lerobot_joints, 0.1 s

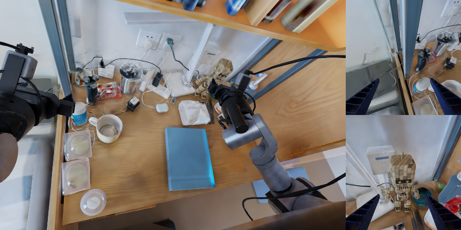R joints -18 -31 24 -117 24 67 -30, 518 -279 203, 91 -28 -32, -29 -96 0, 91. L joints -4 30 24 -126 48 74 101, 441 319 215, 78 -22 -58, -26 -96 0, 103. Camera 142 205 696, 39 -39 -83, -17 -92 36
{"right_j1.pos": -17.5, "right_j2.pos": -31.4, "right_j3.pos": 23.5, "right_j4.pos": -117.4, "right_j5.pos": 24.5, "right_j6.pos": 67.3, "right_j7.pos": -30.1, "right_grip.pos": 88, "left_j1.pos": -3.6, "left_j2.pos": 29.7, "left_j3.pos": 23.8, "left_j4.pos": -125.9, "left_j5.pos": 47.5, "left_j6.pos": 74.4, "left_j7.pos": 100.7, "left_grip.pos": 100}

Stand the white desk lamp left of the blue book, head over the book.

{"right_j1.pos": -17.9, "right_j2.pos": -32.6, "right_j3.pos": 22.9, "right_j4.pos": -114.9, "right_j5.pos": 23.1, "right_j6.pos": 63.4, "right_j7.pos": -29.6, "right_grip.pos": 86, "left_j1.pos": -3.6, "left_j2.pos": 29.7, "left_j3.pos": 23.8, "left_j4.pos": -125.9, "left_j5.pos": 47.5, "left_j6.pos": 74.4, "left_j7.pos": 100.7, "left_grip.pos": 100}
